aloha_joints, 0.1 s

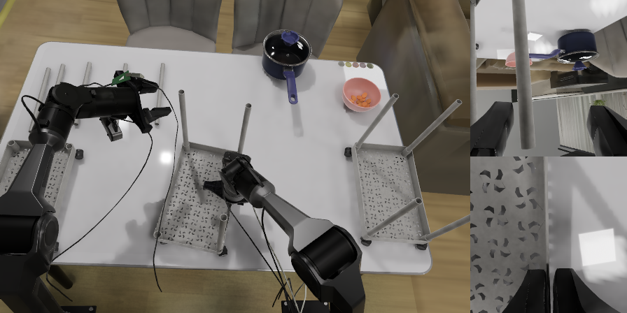R joints 36 116 -87 -7 55 54, 342 -47 59, 12 -2 -99, -15 -99 0, 2. L joints 0 114 -100 -57 59 -99, 488 150 270, 51 -69 -51, 84 53 13, 50. Camera -3 -2 919, 48 -4 -88, 5 -100 8
[0.001, 1.986, -1.751, -0.998, 1.027, -1.724, 0.54, 0.627, 2.025, -1.524, -0.123, 0.961, 0.935, 0.03]

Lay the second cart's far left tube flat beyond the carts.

[-0.017, 2.001, -1.739, -1.057, 1.078, -1.778, 0.55, 0.628, 2.034, -1.520, -0.121, 0.977, 0.933, 0.00]
